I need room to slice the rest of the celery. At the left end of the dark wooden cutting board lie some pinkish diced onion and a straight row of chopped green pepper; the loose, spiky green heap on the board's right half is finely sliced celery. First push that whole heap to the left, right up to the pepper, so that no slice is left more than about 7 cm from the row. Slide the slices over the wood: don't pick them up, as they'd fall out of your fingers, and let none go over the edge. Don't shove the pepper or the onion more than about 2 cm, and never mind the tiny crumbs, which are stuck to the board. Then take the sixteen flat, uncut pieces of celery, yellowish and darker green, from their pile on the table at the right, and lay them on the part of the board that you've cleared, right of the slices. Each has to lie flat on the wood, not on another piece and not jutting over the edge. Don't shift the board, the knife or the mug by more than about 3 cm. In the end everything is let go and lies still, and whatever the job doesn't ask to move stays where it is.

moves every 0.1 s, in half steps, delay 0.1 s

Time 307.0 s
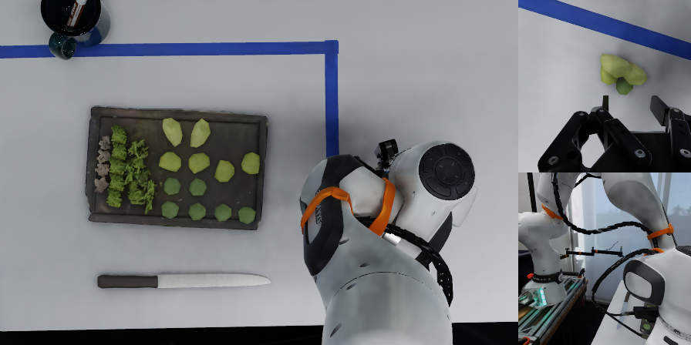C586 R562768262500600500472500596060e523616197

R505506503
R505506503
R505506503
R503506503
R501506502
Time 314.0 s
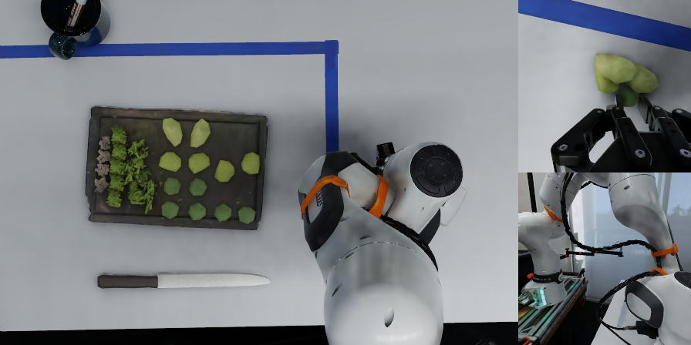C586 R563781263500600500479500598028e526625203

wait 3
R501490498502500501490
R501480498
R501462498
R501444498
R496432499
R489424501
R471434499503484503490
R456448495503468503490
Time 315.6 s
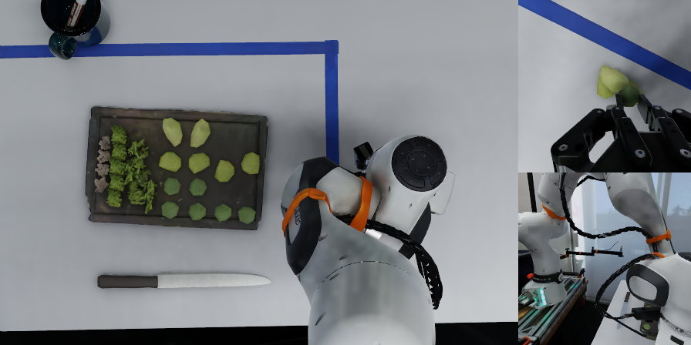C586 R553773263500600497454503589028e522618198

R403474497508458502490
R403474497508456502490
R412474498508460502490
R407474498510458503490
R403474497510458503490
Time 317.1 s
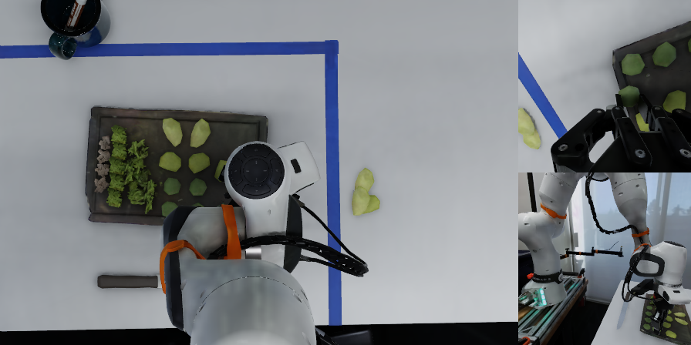C586 R505773260501600496407502536028e507615195

R437490504507460504490
R445494506507460504490
R450496508507460504490
R456500509509458504490
R462504511507458504490
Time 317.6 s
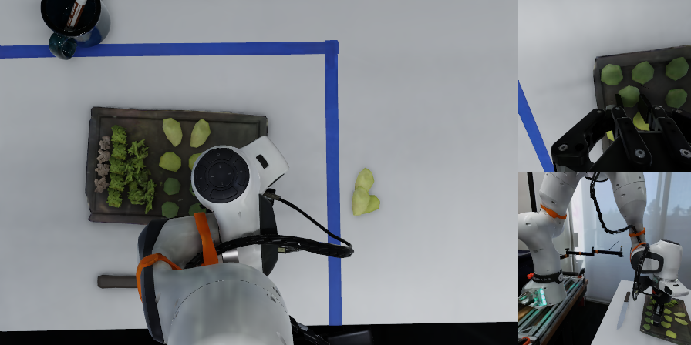C586 R496774259501600496401502514028e504615195

R468506512507460506490
R474506514507472506490
R475506516507482506490
R480506520507490506490
R482506520507492506490
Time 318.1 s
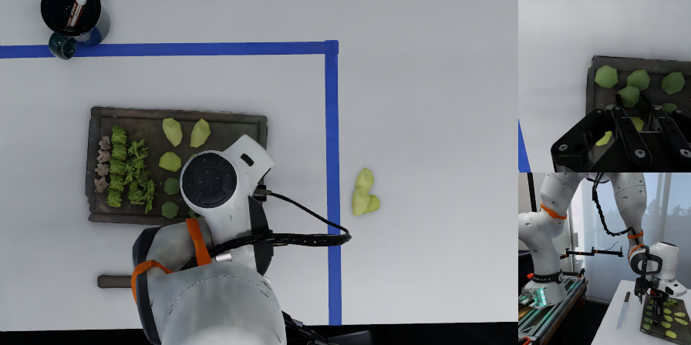C586 R493776257502600496400502498028e504617196

R482504520509494506490
R482504520509494506490
R483504518507494506490
R483502516507496506490
R483502516507496506490
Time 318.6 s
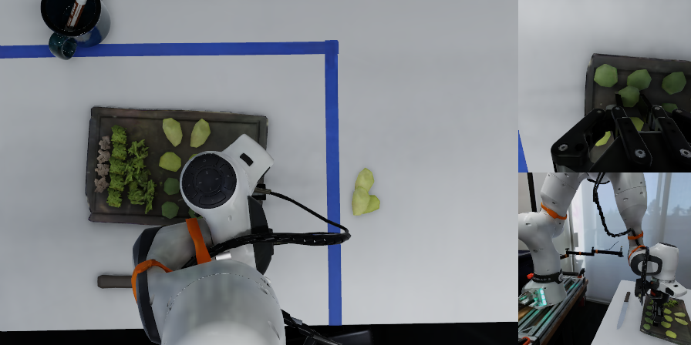C586 R493777258502600497400502497028e504617197

R483502516507496506490
R483502516507496506490
R486502513505496505490
R489500510
R495498505
R497496503
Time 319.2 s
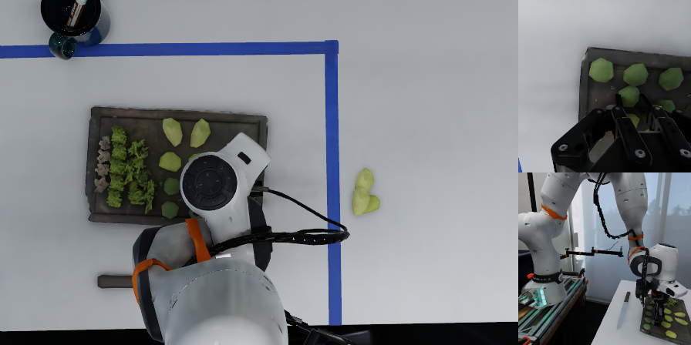C586 R491777260499600499400499495028e504618198

R497496503
hold
R502494501
R502490501
R504490499
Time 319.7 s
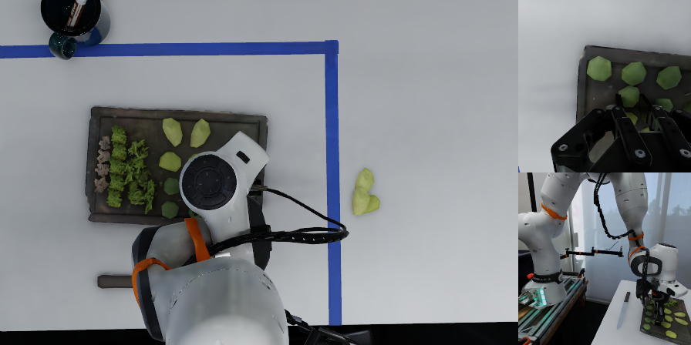C586 R491777260499600500400499494028e504618198

R502490499
R502492499
R502496499
R502496499
R502496499
R502496499
R502496499
R502496499
R502496499
R503496497
R502496499
R503496497
R503496497
R503496497
R503496497
R503496497
R503496497
R502496499
R501496496
R501498496
R499498496
R499498496
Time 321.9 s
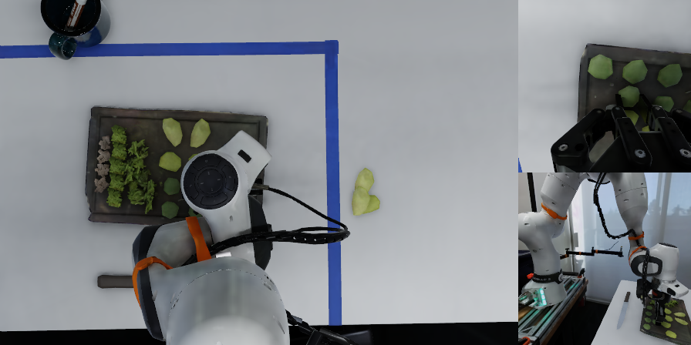C586 R491777261499600500400499495028e505618198

R499500496
hold
hold
hold
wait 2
R500498500500500500514
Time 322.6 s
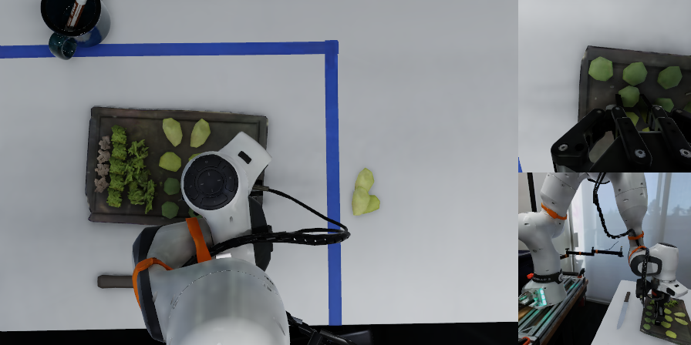C586 R491777260499600500400499495028e505618198

R500498500500500500505
R500498500500500500505
hold
hold
hold
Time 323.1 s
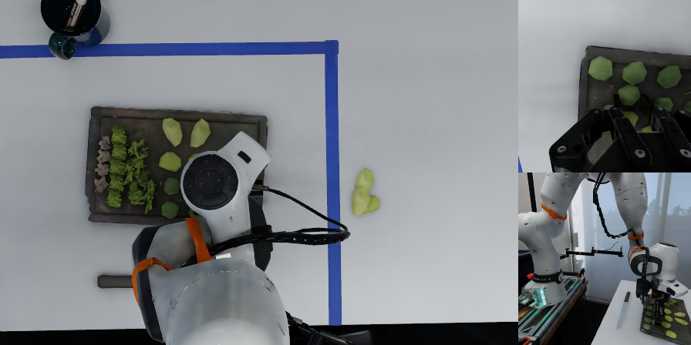C586 R491776260499600500400499495033e505617197

R500490500
R500480500
R515464500500492500500
R530450497500482500500
R560458493500476500528
R585470491500474500528
R581484490500478500524
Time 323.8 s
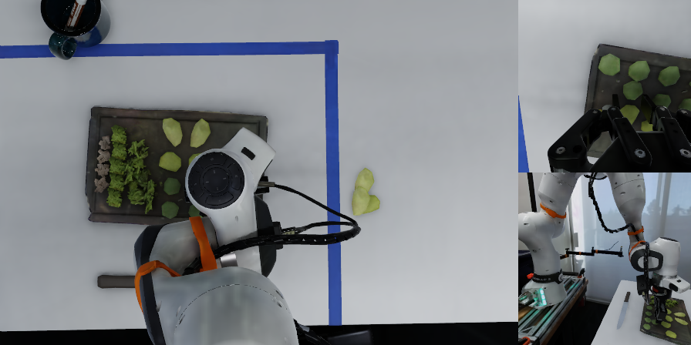C586 R495771260499600499401499487041e507614194

R584494489500480500515
R581500490500480500506
R585500491502478501500
R561500495502482501500
R565498498504482501500
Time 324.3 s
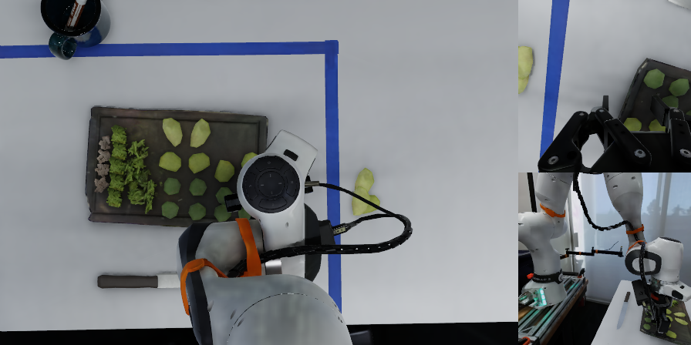C586 R512769257500600498403500475060e515612192

R568498499503482503500
R581498498503480503500
R564498502504484501500
R568498501504484501500
R568498501504480501500
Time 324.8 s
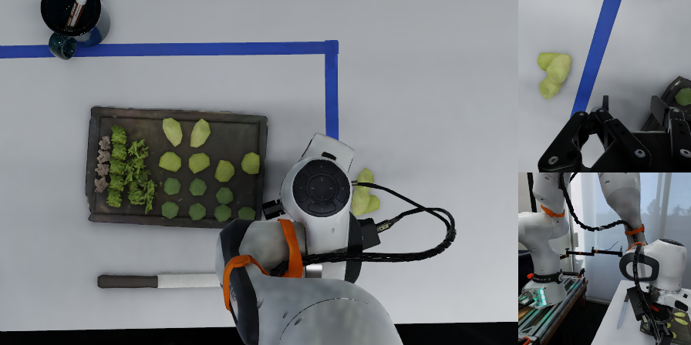C586 R526769256500600497406499466060e522611191

R579498500504478501500
R564498502504484501500
R565500503504482501500
R559500505504482501500
R556500506504480501500
